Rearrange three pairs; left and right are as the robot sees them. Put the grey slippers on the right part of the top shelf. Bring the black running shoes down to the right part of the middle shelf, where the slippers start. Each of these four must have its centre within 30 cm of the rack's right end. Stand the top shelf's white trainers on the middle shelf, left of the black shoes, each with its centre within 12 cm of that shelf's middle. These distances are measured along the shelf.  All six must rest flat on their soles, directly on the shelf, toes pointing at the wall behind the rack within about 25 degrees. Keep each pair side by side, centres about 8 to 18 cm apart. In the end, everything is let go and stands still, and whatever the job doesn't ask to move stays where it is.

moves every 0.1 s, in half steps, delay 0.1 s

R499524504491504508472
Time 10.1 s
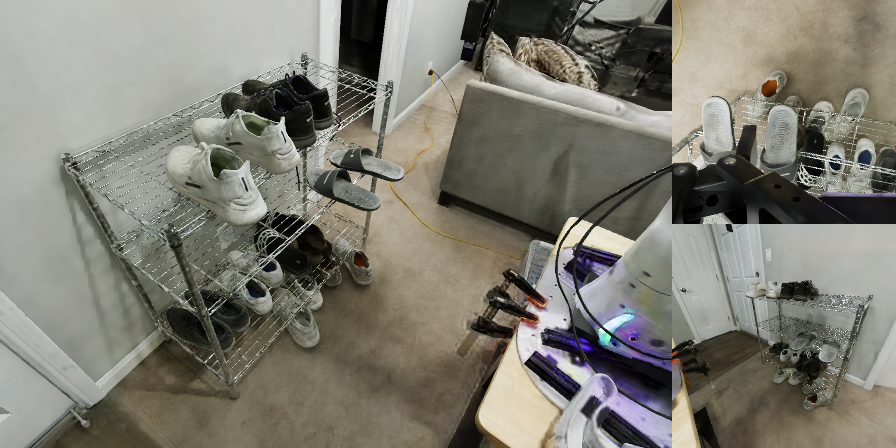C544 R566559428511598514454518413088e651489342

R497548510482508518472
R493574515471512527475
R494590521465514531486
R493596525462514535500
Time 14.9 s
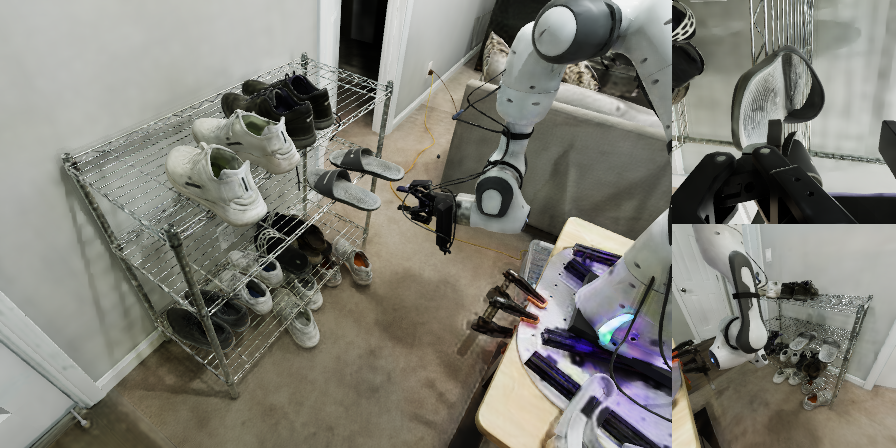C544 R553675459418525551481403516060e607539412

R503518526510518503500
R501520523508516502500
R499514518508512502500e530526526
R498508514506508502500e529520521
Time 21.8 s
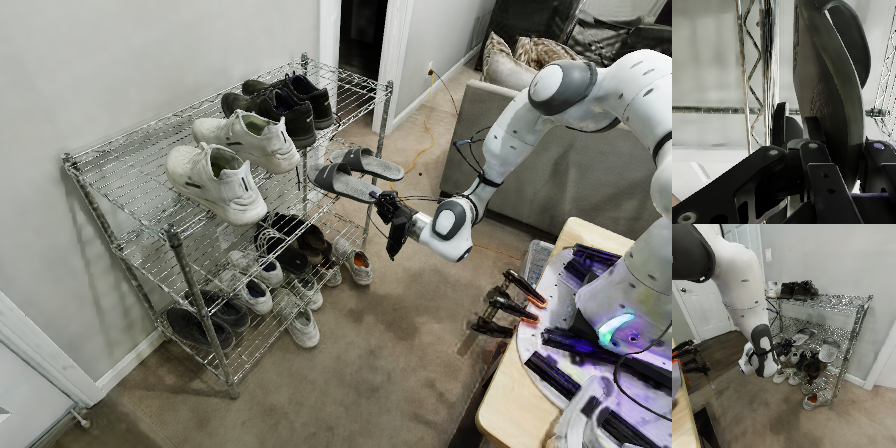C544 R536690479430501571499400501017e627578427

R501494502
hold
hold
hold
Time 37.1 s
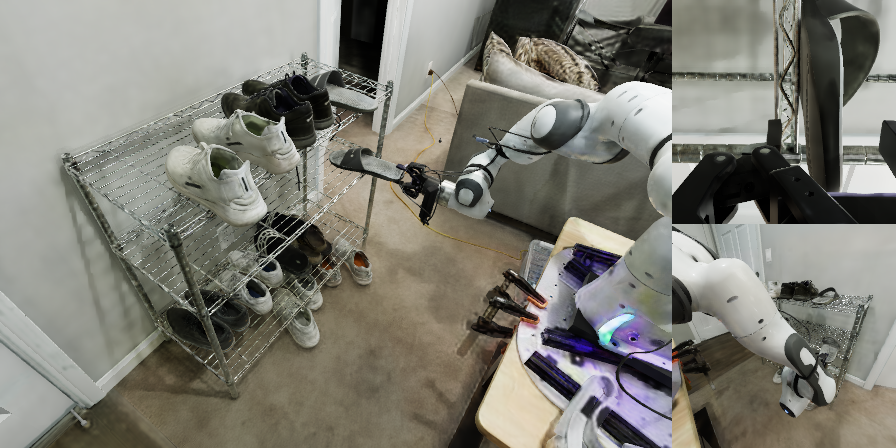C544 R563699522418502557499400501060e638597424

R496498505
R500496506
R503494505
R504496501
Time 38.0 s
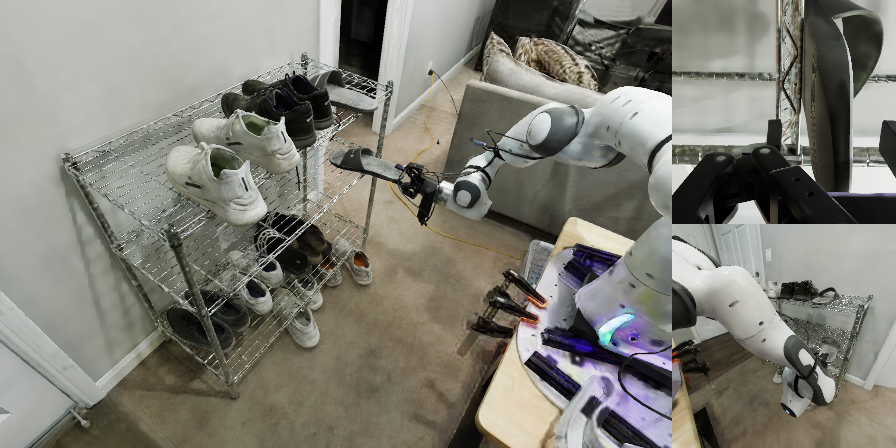C544 R562699523418500557500400500059e636599423

R501500498500500500460
R499500498500500500460
R499500498500500500463
R498500499500500500474
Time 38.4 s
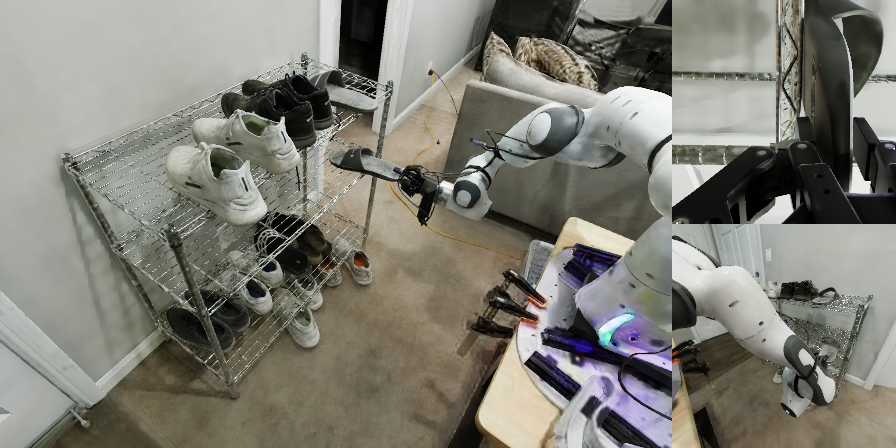C544 R562699523418500557500400500022e636599423

R498500499500500500484e485494500
R498500499500500500485e484494499
R499486498498500499485
R499472498498500499485
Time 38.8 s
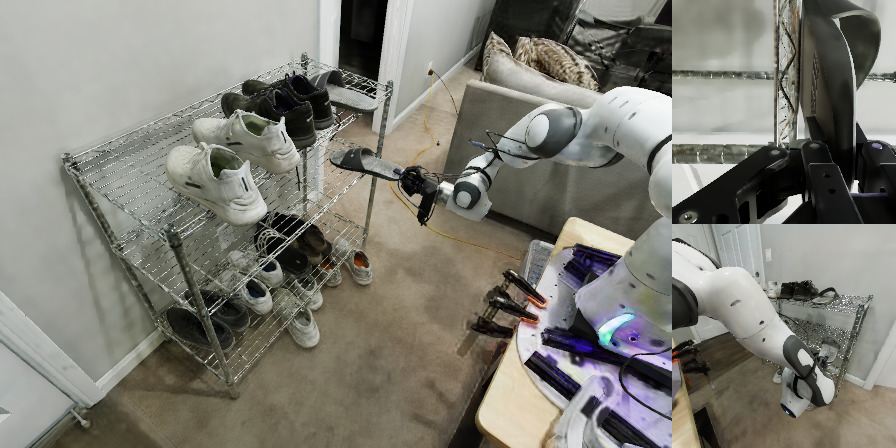C544 R562699523418499558501400499015e635599423

R501446496
R503424497
R505430497
R509444498
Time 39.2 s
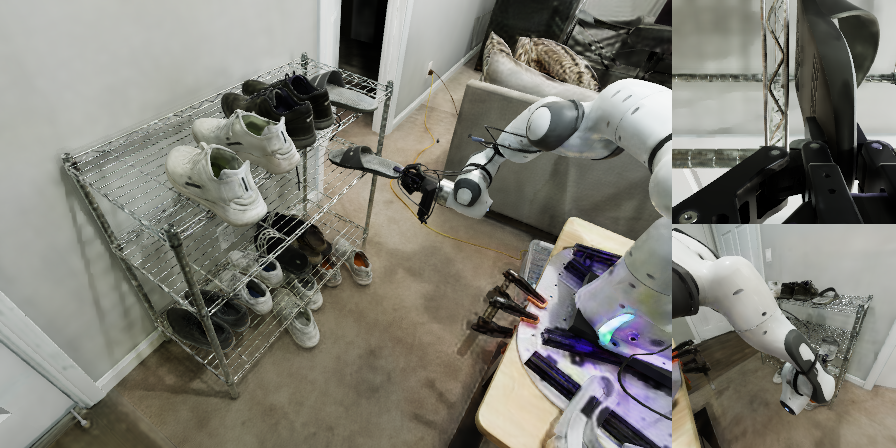C544 R561695523418500557501400501015e635594425

R509462497
R510476495
R507482496
R505482497
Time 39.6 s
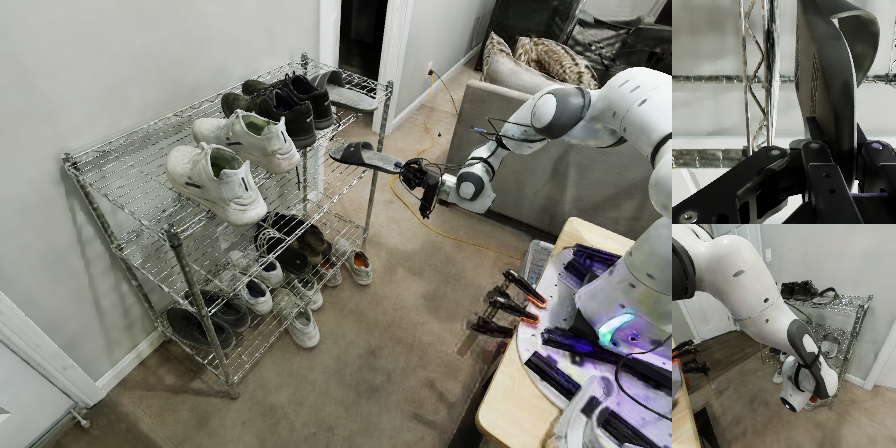C544 R562691523418501557501400502015e636589426

R504482501
R501484502
R501490502
R499496502
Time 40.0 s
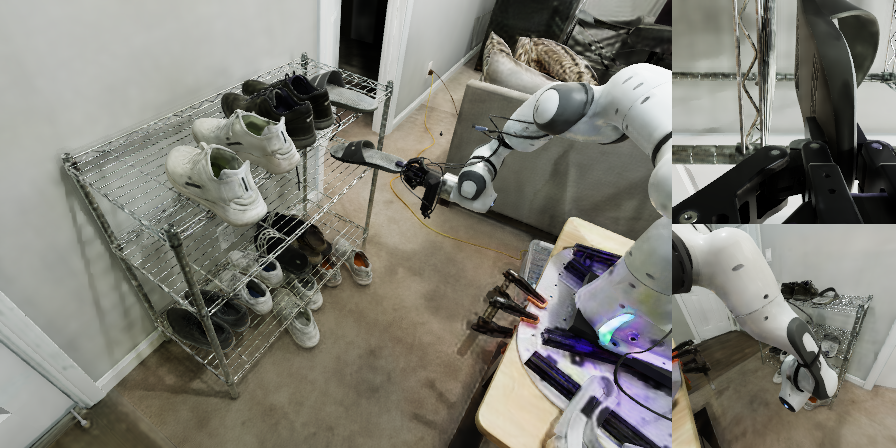C544 R563689523418500557500400500015e636587427

hold
hold
hold
hold
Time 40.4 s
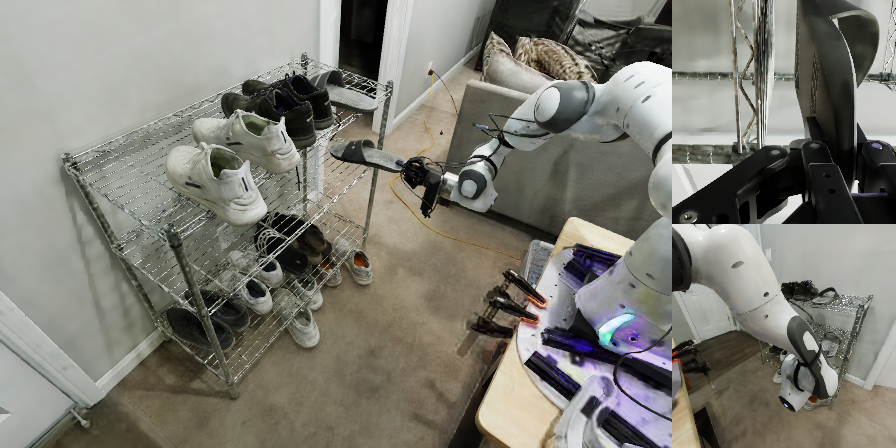C544 R563689522418500557500400500015e637586427

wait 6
R519480485495502494490
R542458471493504488490
R567428451489506482490
R584402436485506479490
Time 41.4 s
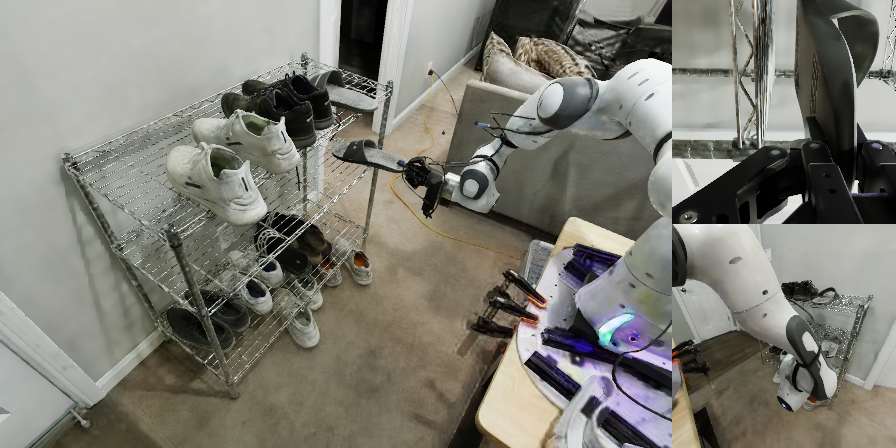C544 R565687521419501559499400501015e638581428

R593382421484506476490
R596372410484506476490
R570402421485504481490
R569400416486504483490
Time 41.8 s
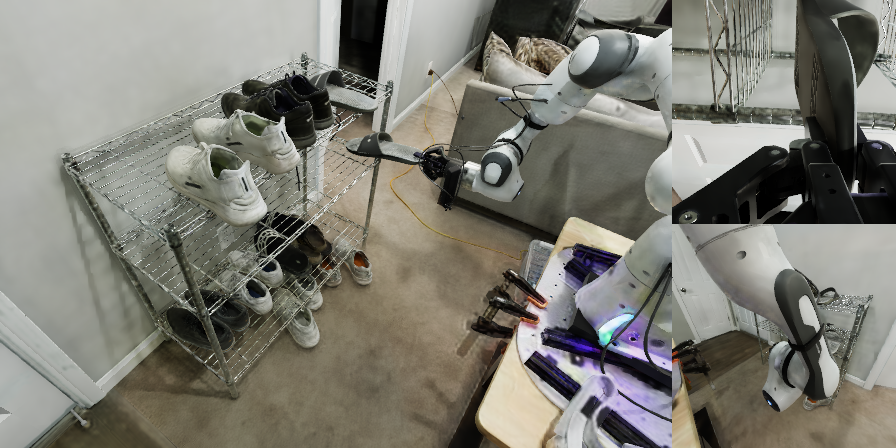C544 R577674515422509562492400505015e645560428

R572396413488506484490
R579382411491508487490
R589368412495510490490
R569396431496508493490
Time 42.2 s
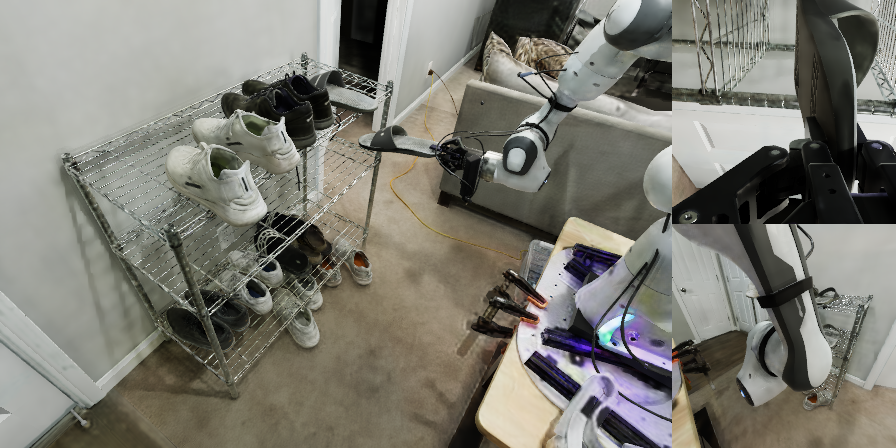C544 R587660506424515564488401509015e650540423

R566388432499508498490
R563380431503508503490
R564366432508510509490
R566356432511510514490
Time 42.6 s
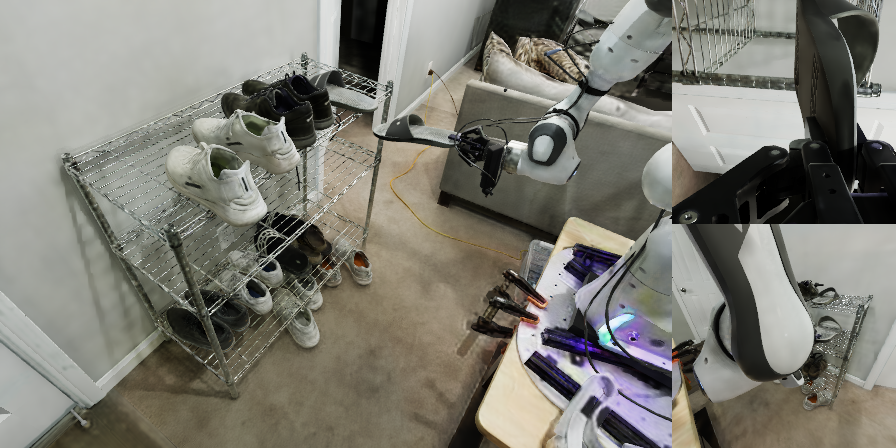C544 R596646499427514567488401508015e653524414

R555344443514512517490
R542334452515514519490e489398397
R494350484513514519490e469418415
R451368510509512517490
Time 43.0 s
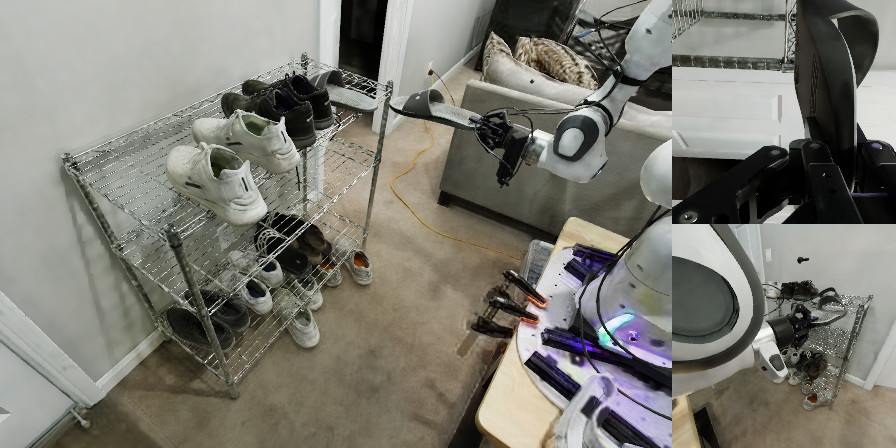C544 R604626493431502572497400500015e655513404

R422408529505506512490
R411440540502502509490
R416468544498502506490
R423488556
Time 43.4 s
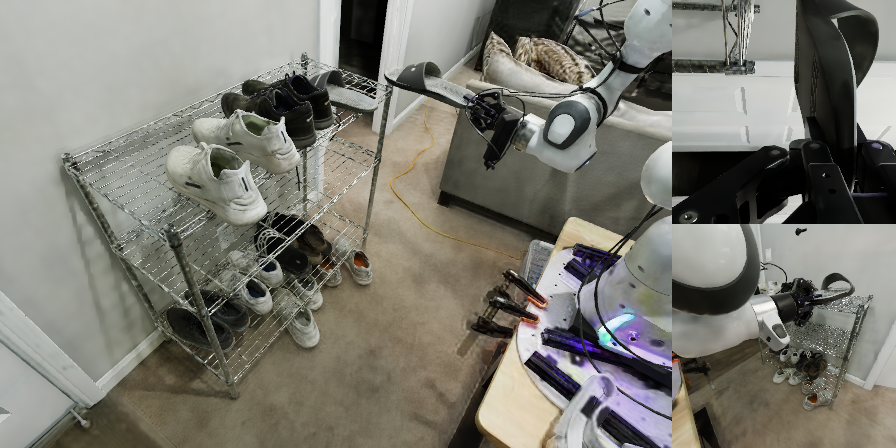C544 R594612497435494575503400494015e650507399

R424498565
R424508567
R420514570496502499490
R418520571
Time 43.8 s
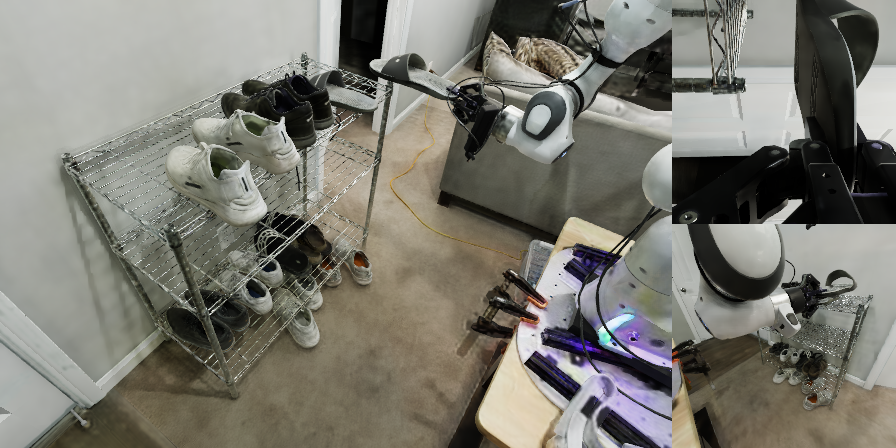C544 R583610503435493576504400494015e646509401

R418520571
R417520573495502496490
R417520575
R417518573
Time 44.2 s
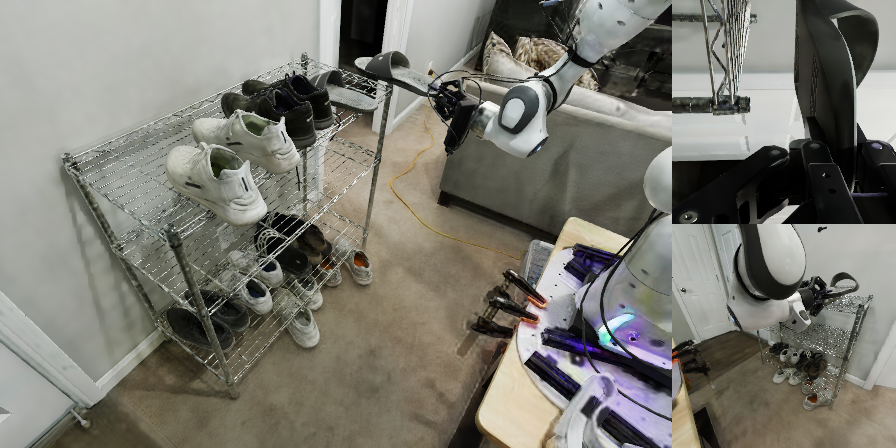C544 R572612511436494577504400495015e642514406

R415520575
R415524575497502497490
R417526573
R417534573
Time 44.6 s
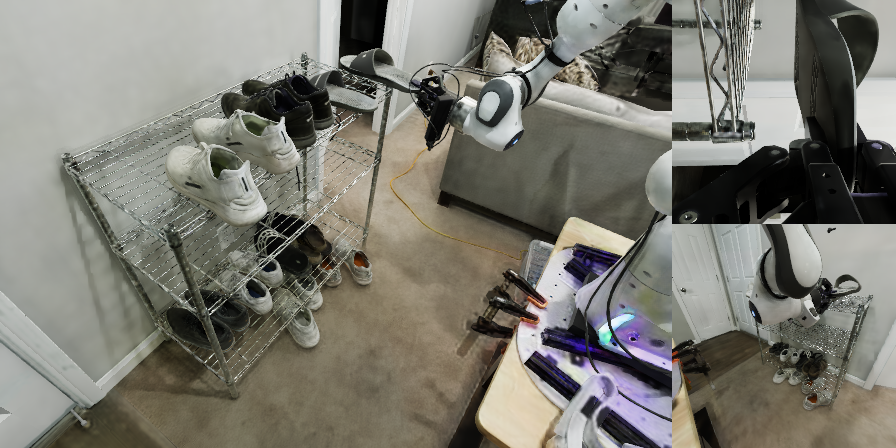C544 R560614520437495577503400496015e638520411

R421538568e475576547
R428540564497502497490e482576547
R448534553
R465536546
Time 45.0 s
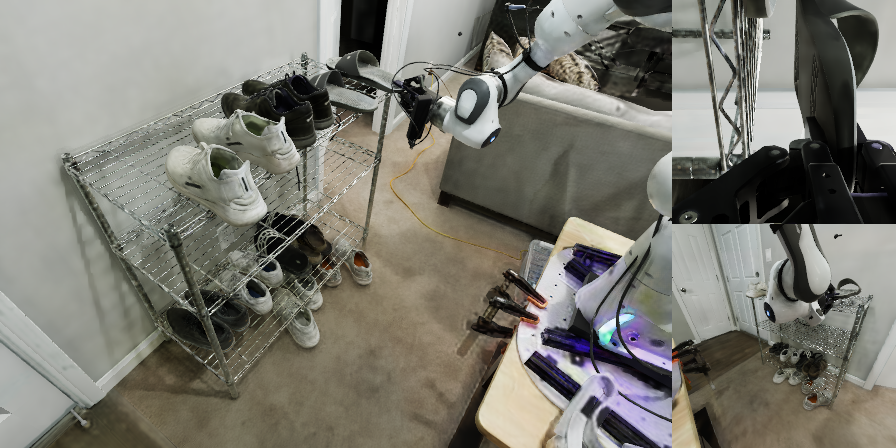C544 R549618526437496577502400496015e635528416

R476536539
R478536533
R475532526e503548524
R477524520e508542521
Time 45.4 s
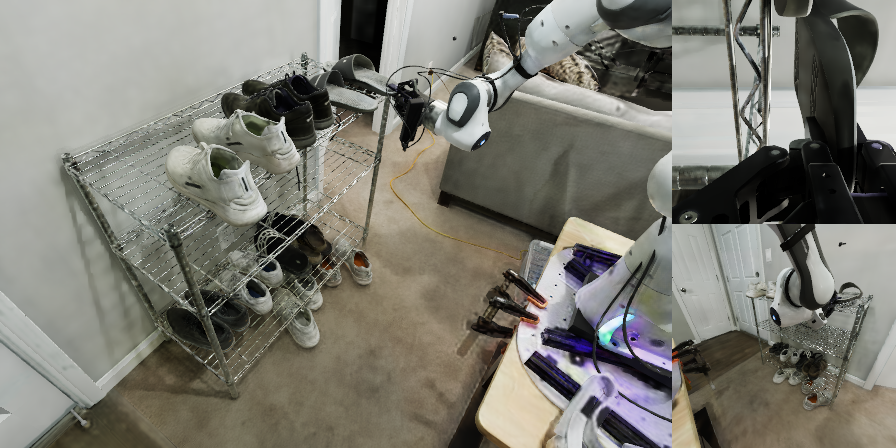C544 R547622530438496578503400497015e634534420

R480520519
R488520519
R488522517
R487522515
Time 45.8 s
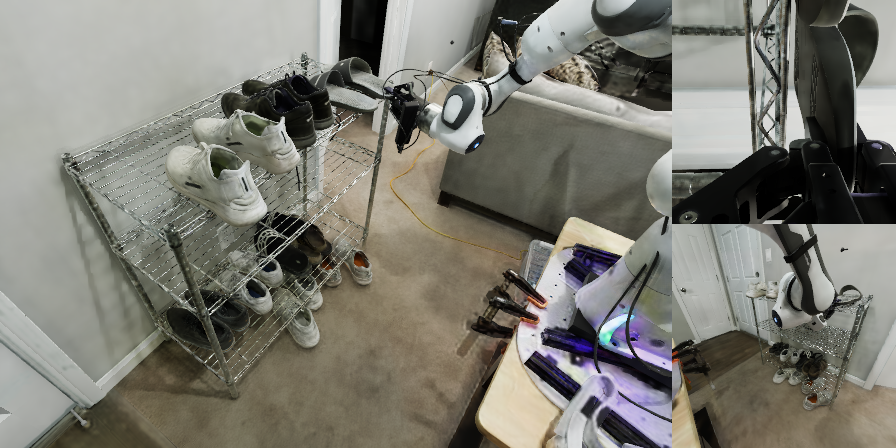C544 R545625532439496579503400497015e635538422

R486520512e516536515
R484514510e517530513
R489508509
R493506510
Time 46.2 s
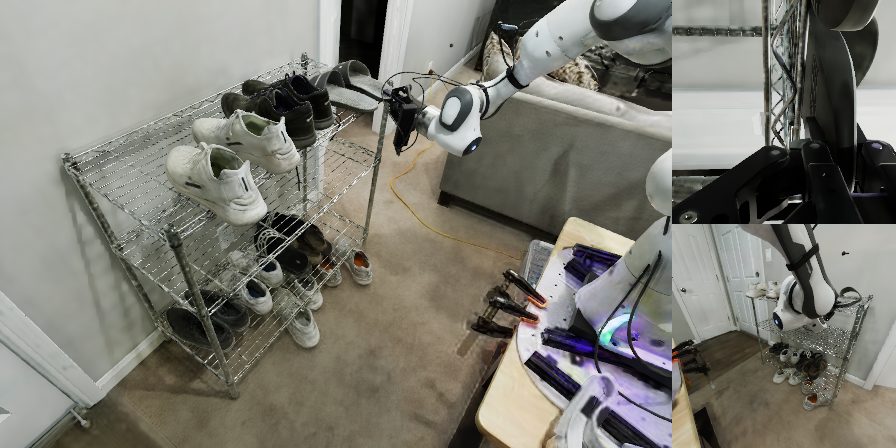C544 R544627532439496579503400497015e636541423

R493506508
R490504505
R491502503
R493502502
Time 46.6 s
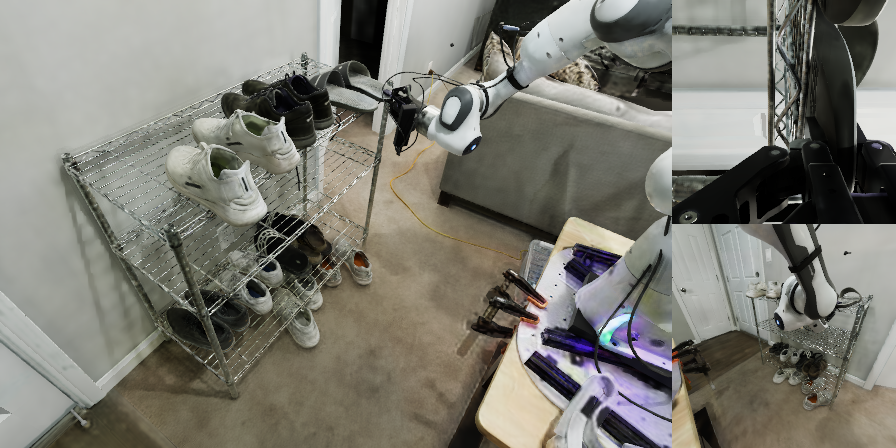C544 R544628533438497578502400497015e637543424

R498502501
hold
hold
hold
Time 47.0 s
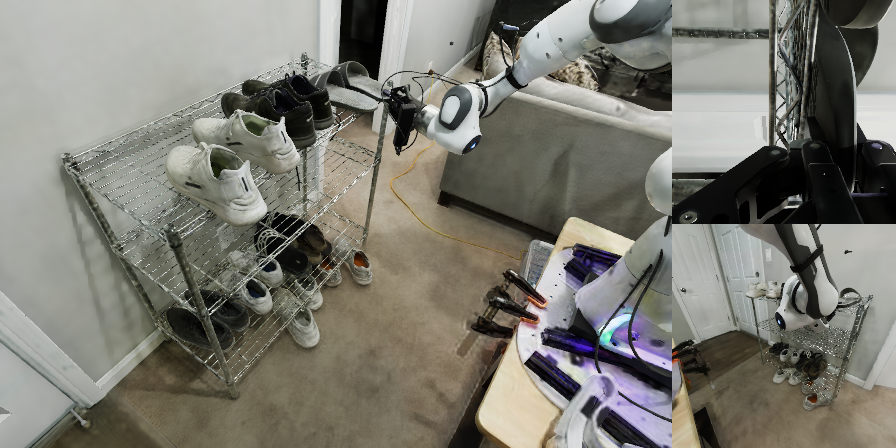C544 R543628533438497578501400497015e637543424

hold
R501500498500500500540
R501500496500500500540
R501500496500500500540
R502500494500500500535e518506503
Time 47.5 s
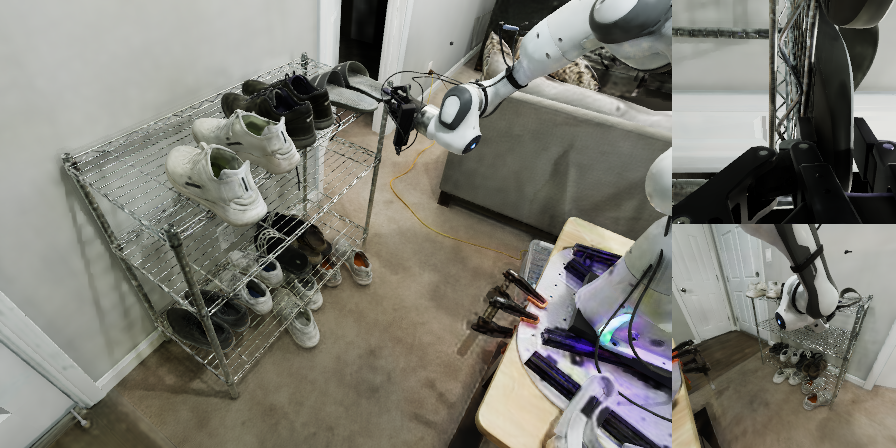C544 R543628533437497578501400497030e638543424

R521502473500500500525e534490500
R540504449500502500516
R542510450501502498506
R552504432
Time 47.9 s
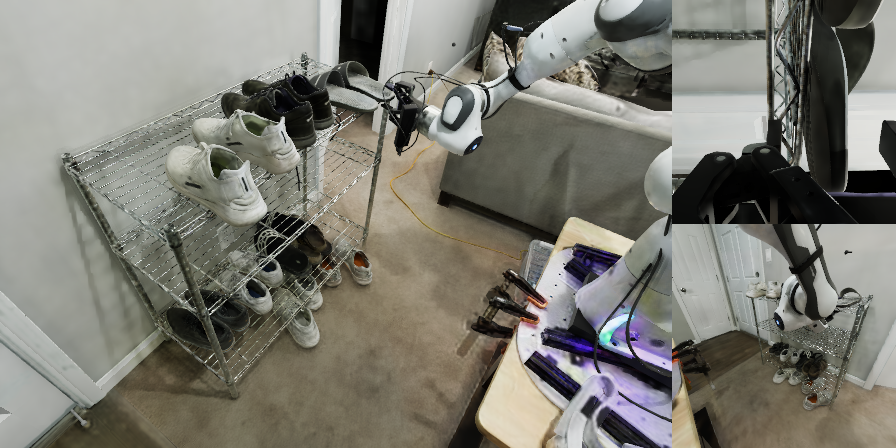C544 R545628532438497578503400498060e640543424

R554494418502498494500
R543486427502496494500
R523464432500486485500e535430469
R503446434501476477500e523416459
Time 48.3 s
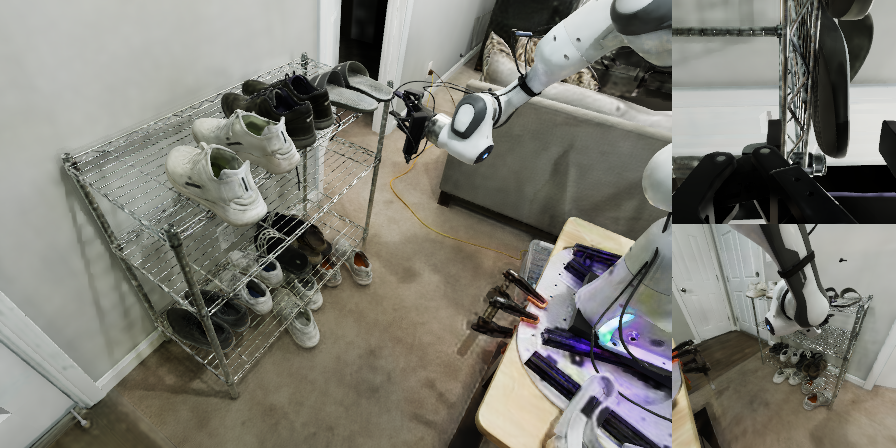C544 R551630525437497578503400499060e646540423

R482432440499466468500
R471424445496462463500
R462422447493458462500
R459422450493458462500
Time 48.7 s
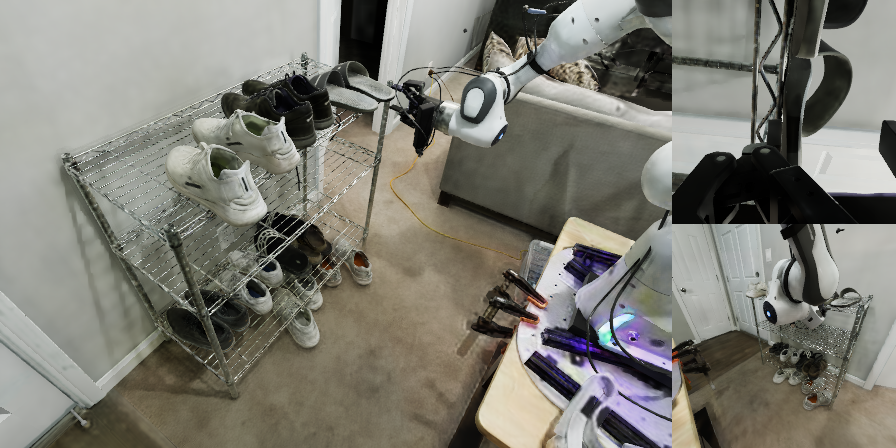C544 R547622519425506566490401497060e647531419

R457424456493460460500
R455430461493462460500
R451434462495464461500
R448436464496464459500
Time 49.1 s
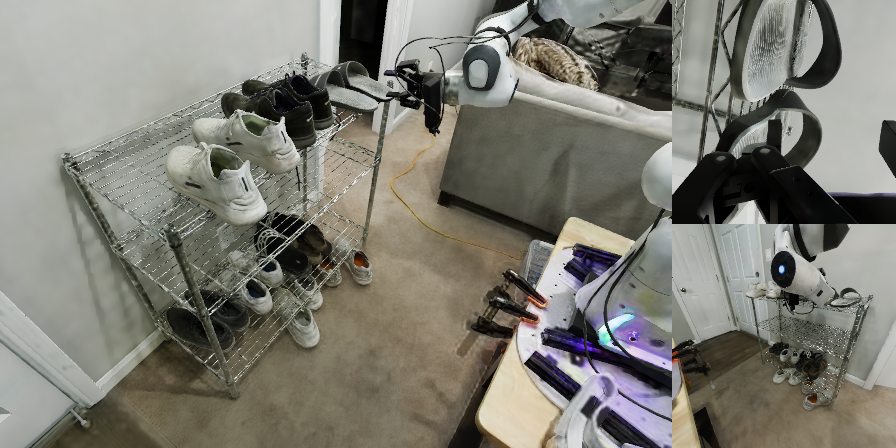C544 R540610513415522548472404495060e644521412

R448438464498466460500
R448438464500468458500
R449440462504470457500e439454446
R451444462509472457500
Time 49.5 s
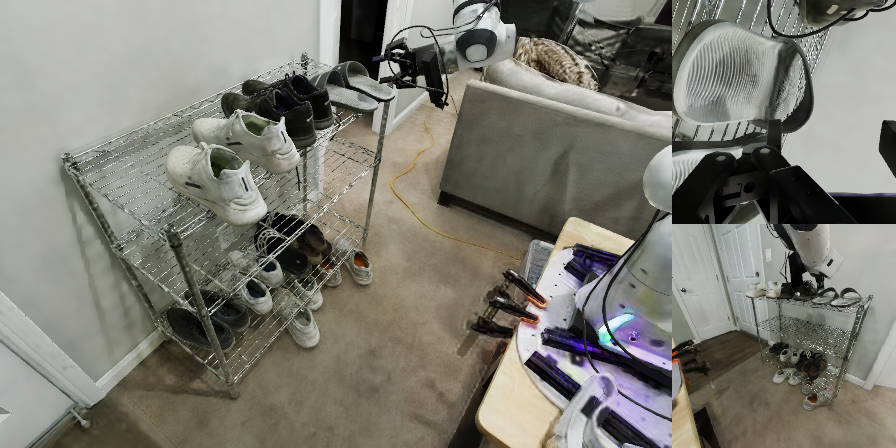C544 R531600509413539530455412486060e638515407

R455450463513474456500
R455452461515474457500
R457456462517474459500
R459460463518474460500
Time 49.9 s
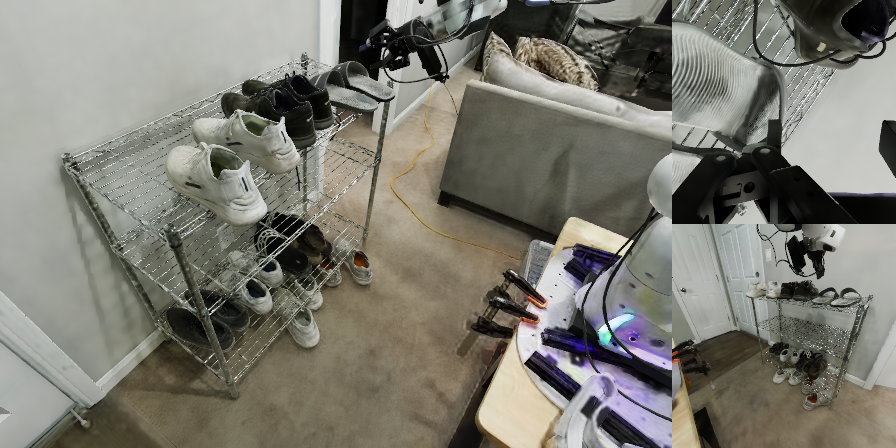C544 R522591504420556521440425470060e629511400

R460464461520472462500
R462470459522472463500
R464476460521472465500
R466482461523472465500
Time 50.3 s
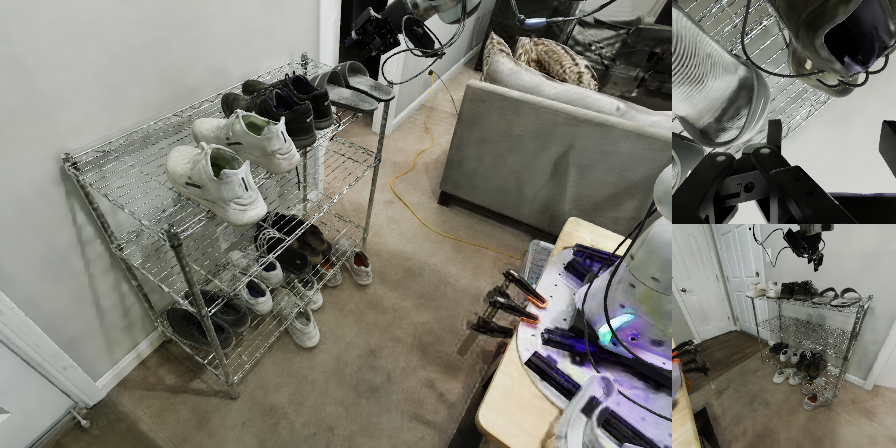C544 R514585500429568519433443452060e623508396

R468490461522472463500
R470496462522472461500
R472502462523474459500
R473506465523476459500
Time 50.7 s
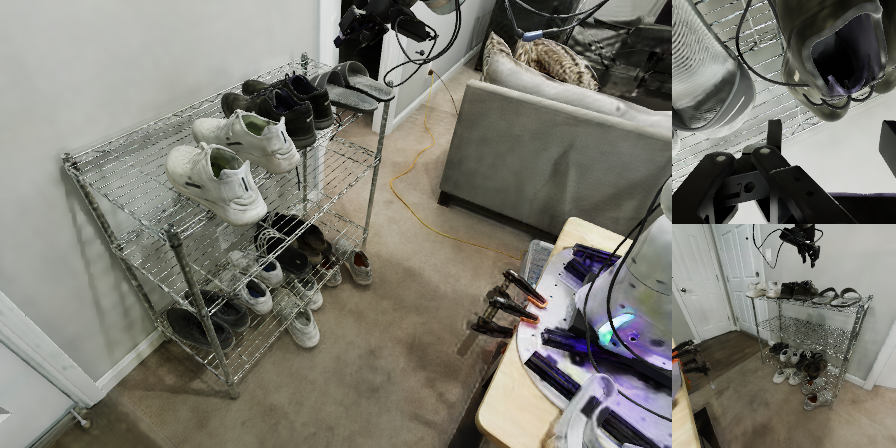C544 R507582495439577520433465435060e618508392

R487508473513484471500
R490510476511486472500
R497514482511488472500
R498514485511488470500
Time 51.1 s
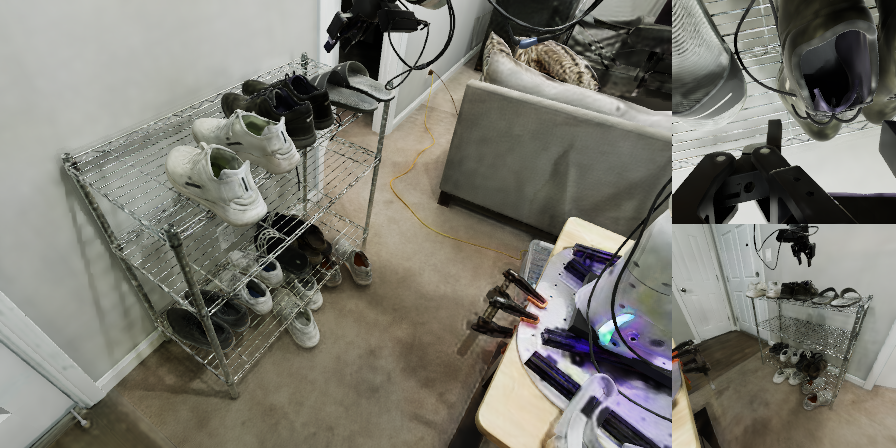C544 R502582491449583524436482425060e614508390

R498512487507492477500
R497514489504494480500
R498516491504494480500
R498518493506494481500
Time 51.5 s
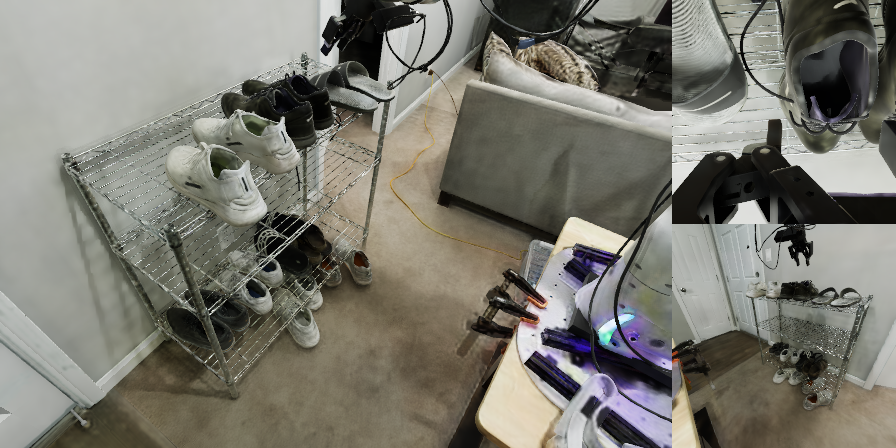C544 R500582488456586527440494421060e611509388

R495518490506494479500
R495520490506494479500
R498518493503496484500
R502516499500498487500
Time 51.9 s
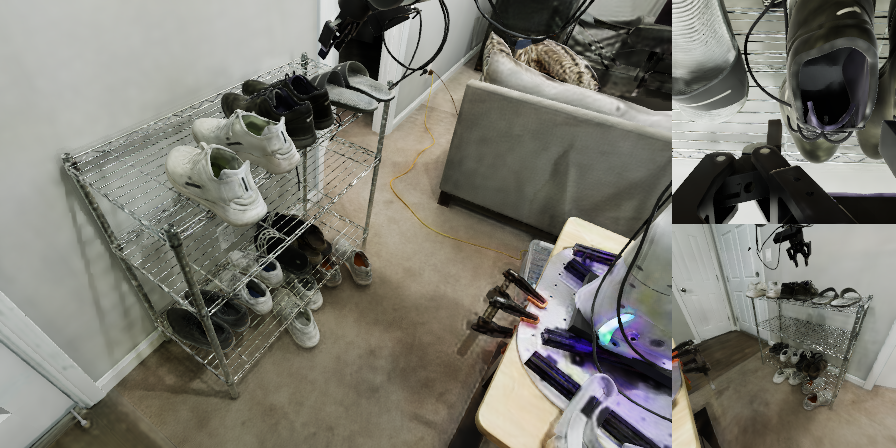C544 R498583487461587530443503418060e609509387

R508514502498502491500
R511512505496502493500
R510512503496502493500
R508512500495502494500
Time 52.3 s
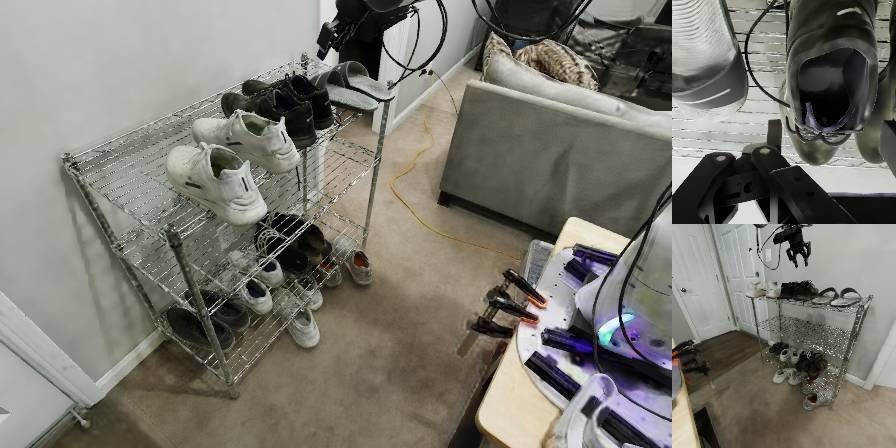C544 R498583487463588530444505417060e608510387

R506510500
R502508499
R501504498
hold
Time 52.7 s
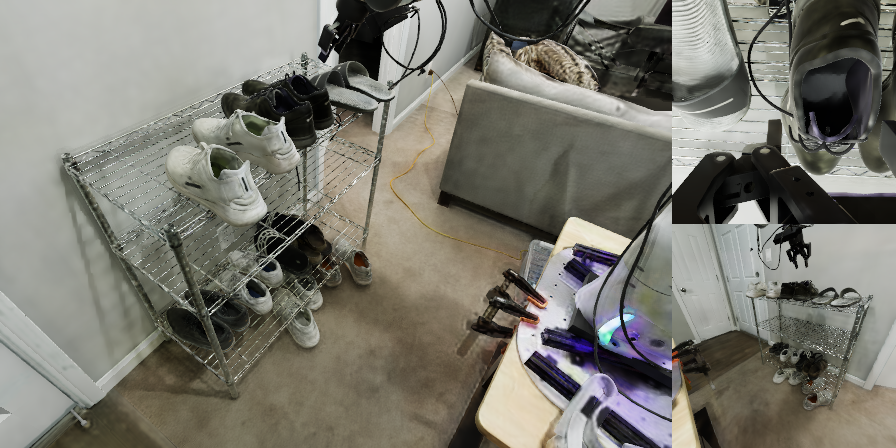C544 R499585487465589529443505418060e608510388

hold
hold
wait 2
R492526512508502507480
R484552525516504515480
